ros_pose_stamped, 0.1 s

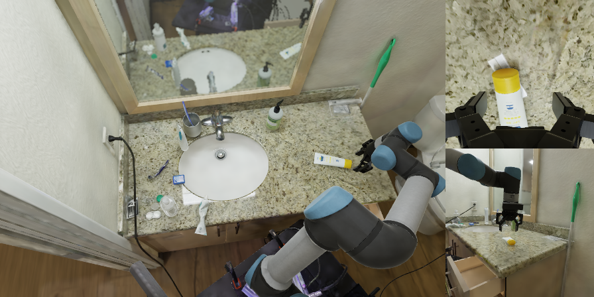R 613 222 94, -13 18 -98, -87 -49 3, 72. Camera -154 208 1213, 29 35 -89, 77 -64 0
pose: {position: {x: 0.6135, y: 0.2224, z: 0.0940}, orientation: {x: -0.858, y: 0.502, z: 0.102, w: 0.044}}
gripper: {position: 0.0719}

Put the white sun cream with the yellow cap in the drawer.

pose: {position: {x: 0.6172, y: 0.2341, z: 0.0968}, orientation: {x: -0.881, y: 0.461, z: 0.093, w: 0.049}}
gripper: {position: 0.0720}
